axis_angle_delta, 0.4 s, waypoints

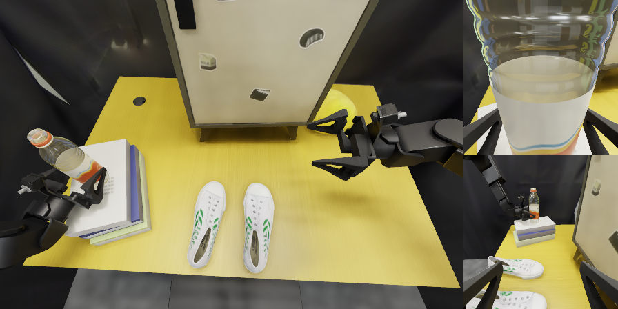R 449 -152 294, 8 99 -8, 100 -8 0, 88. L 453 396 168, 96 -26 -7, -26 -97 0, 86. Base. Camera 217 25 651, 50 -1 -87, 0 -100 1

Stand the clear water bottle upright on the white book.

right position: 0.0 0.0 0.0; rotation: -0.76 0.53 0.38 0.1; gripper: 8.9
left position: -0.3 0.0 0.1; rotation: -0.42 -0.91 0.01 0.6; gripper: 9.4
base: 0.0 0.0 0.0
